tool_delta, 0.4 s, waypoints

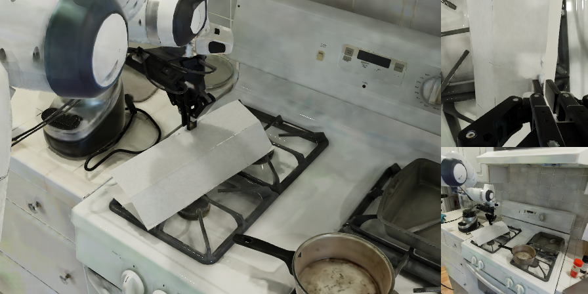R -63 690 908, 0 100 -3, -70 2 71, 8. Camera 804, 0 64 77, 100 0 0

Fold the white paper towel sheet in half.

R495510506498498500492
